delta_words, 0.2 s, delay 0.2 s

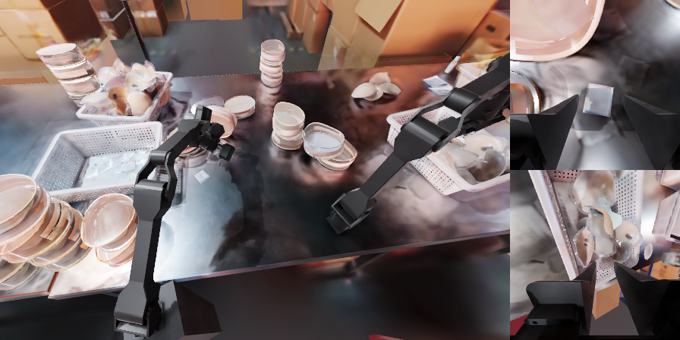R 683 433 494, 47 87 14, 87 -48 12, 27. L -152 644 607, 26 87 42, 85 0 -52, 65. Camera 667, 0 79 61, 100 0 0

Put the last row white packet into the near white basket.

R right 0 close 1 L down 13 away 2 tipaway 0 close 4
